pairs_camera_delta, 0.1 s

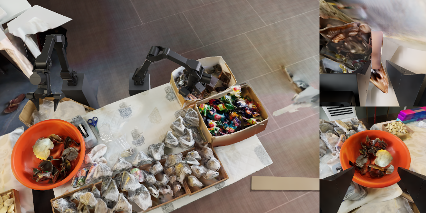R -612 14 1438, -2 98 22, -100 -2 0, 85. L 191 -91 1700, -5 55 83, -67 60 -44, 28. Camera 1558, -1 -46 -89

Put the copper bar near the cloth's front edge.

R: rotation rx=+0.0 ry=-0.1 rz=+0.0 | L: position x=+0 y=+2 z=+5 rotation rx=+0.0 ry=+0.2 rz=+0.0 grip=-1
